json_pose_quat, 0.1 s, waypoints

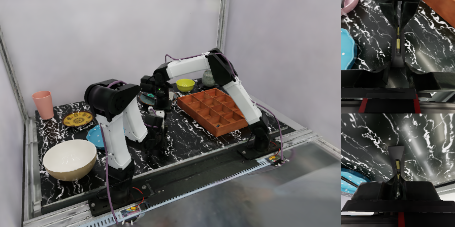R 299 16 50, 11 -6 -99, -60 -80 -2, 3. L 217 73 19, 73 -50 -47, -56 -83 1, 44. Camera -633 421 705, 78 -37 -51, -44 -90 0
{"right": {"position": [0.299, 0.016, 0.050], "rotation": [0.012, 0.947, -0.315, 0.062], "gripper": 0.003}, "left": {"position": [0.217, 0.073, 0.019], "rotation": [0.155, 0.821, -0.245, 0.492], "gripper": 0.044}}

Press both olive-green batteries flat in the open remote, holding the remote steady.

{"right": {"position": [0.293, 0.022, 0.044], "rotation": [0.015, 0.950, -0.306, 0.058]}, "left": {"position": [0.216, 0.073, 0.019], "rotation": [0.152, 0.823, -0.240, 0.492], "gripper": 0.030}}
